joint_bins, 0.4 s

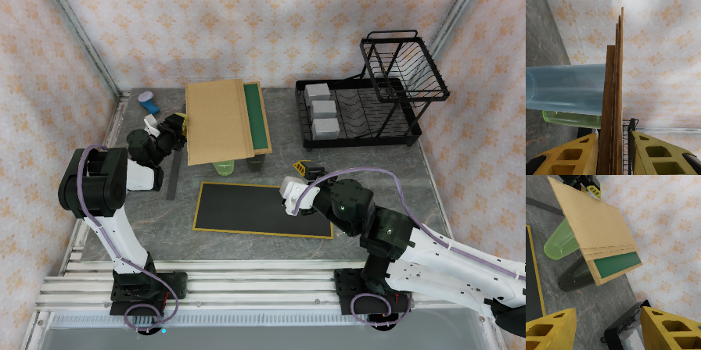R joints 58 42 34 -9 21 -46, 204 -83 259, 76 58 -28, 55 -35 76, 47. L joints 3 110 40 69 30 -90, 467 224 157, 87 -50 -3, 3 0 100, 24. Camera -131 -2 854, 49 -1 -87, -2 -100 0

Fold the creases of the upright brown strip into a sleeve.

128 128 128 128 128 128 127 128 127 129 126 128 128 0
